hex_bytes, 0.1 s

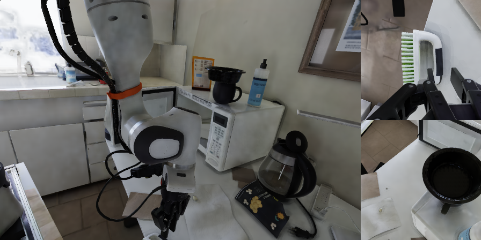R 8 478 345, -6 98 -20, 64 20 74, 29. Camera 540, 3 38 93, 100 -9 0

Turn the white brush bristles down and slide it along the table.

8027FC84E800800800A7E
